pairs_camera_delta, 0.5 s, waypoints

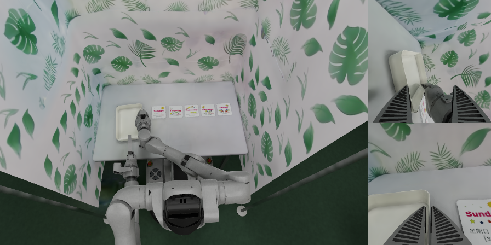R -292 -76 1533, -20 -53 82, 98 -6 20, 11. L -334 113 1345, -17 -82 55, 19 -57 -80, 88. Camera 1351, 1 -47 -88

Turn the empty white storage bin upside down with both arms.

R: position x=+1 y=-2 z=-1 rotation rx=+0.0 ry=-0.2 rz=-0.3 grip=-11 | L: position x=+0 y=+0 z=+0 rotation rx=-0.1 ry=+0.1 rz=+0.0 grip=-1
